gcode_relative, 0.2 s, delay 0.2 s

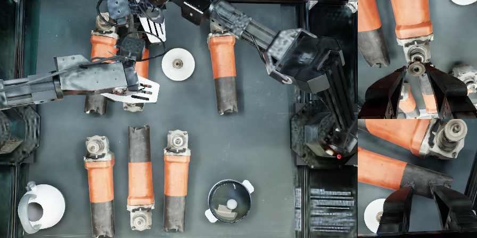R 279 85 82, -14 46 -88, 96 27 -1, 24. L 86 96 125, -3 3 -100, -16 -99 -2, 30. Camera 1 -8 852, 5 -3 -100, 1 -100 3

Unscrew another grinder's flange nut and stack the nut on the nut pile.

T1 G91 G1 X-0.1 Y-0.2 Z-0.3 A0.0 B0.0 C0.0 S24.1
T2 G91 G1 X-0.1 Y0.1 Z-0.6 A0.0 B0.0 C0.2 S0.0
